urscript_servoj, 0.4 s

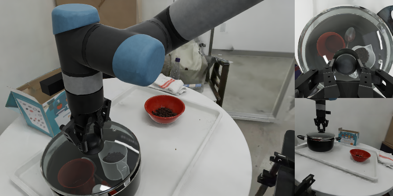R joints -177 -63 100 -131 -90 0, 613 167 179, 7 1 -100, 5 -100 0, 42. Camera 288 400 544, 47 -69 -55, -83 -56 0
servoj([-3.0898, -1.1067, 1.7496, -2.2837, -1.5675, 0.0028])
rq_move(130)

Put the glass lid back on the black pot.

servoj([-3.0906, -1.0842, 1.7631, -2.3104, -1.5666, 0.0013])
rq_move(250)
